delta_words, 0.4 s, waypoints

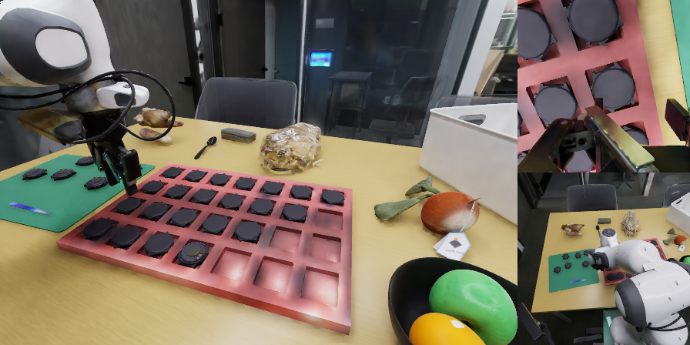R -291 273 464, -1 100 3, -82 -3 57, 59. Camera 330, -1 47 88, 100 2 0

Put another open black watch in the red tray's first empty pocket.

R left 111 down 13 away 87 tipnear 2 cw 7 open 1
